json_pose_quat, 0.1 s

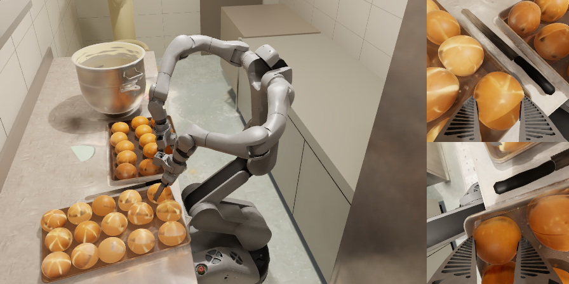R 194 -76 41, -14 6 -99, 90 -40 -16, 88. L 299 134 44, 32 -28 -91, -67 -75 0, 90. Base. Camera 511 1461 1227, -28 -78 -56, -94 33 0
{"right": {"position": [0.194, -0.076, 0.041], "rotation": [0.065, -0.835, -0.545, 0.043], "gripper": 0.088}, "left": {"position": [0.299, 0.134, 0.044], "rotation": [0.075, 0.912, -0.348, 0.201], "gripper": 0.090}, "base": [0.000, 0.000, 0.000]}

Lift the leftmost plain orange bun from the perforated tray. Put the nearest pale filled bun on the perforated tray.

{"right": {"position": [0.195, -0.076, 0.043], "rotation": [0.065, -0.835, -0.545, 0.041], "gripper": 0.085}, "left": {"gripper": 0.087}}
